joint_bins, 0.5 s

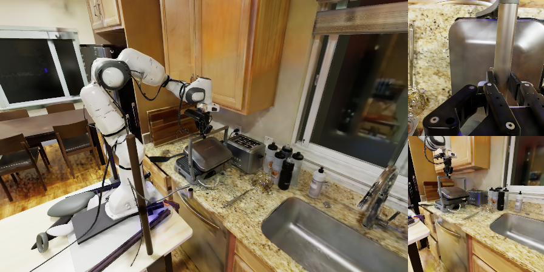R joints 2 -18 -8 -139 1 121 -8, 438 -39 588, -1 5 -100, -3 100 5, 21. Camera -226 -831 1089, 58 69 -44, 76 -65 0

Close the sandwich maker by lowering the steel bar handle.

137 132 155 125 113 133 172 0
